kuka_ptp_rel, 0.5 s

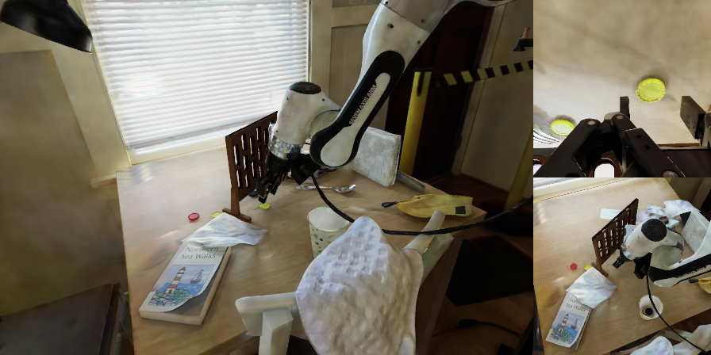R joints 11 54 4 -95 -28 170 30, 712 221 43, 36 6 -93, -18 98 0, 51. Camera 169 731 501, 64 -60 -47, -71 -70 -6

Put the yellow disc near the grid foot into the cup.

PTP_REL {A1 -0.24, A2 3.32, A3 0.22, A4 3.25, A5 0.05, A6 0.36, A7 -0.31}
GRIP(58.2)
